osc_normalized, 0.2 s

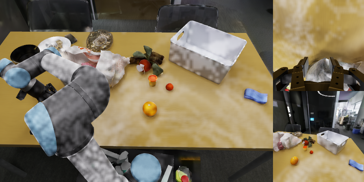R 255 488 71, 5 -50 -86, 99 10 0, 40. Camera -214 -2 852, 61 10 -78, 16 -99 -1

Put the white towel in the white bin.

[0.000, 0.000, 0.000, 0.000, 0.000, 0.000, 1.00]
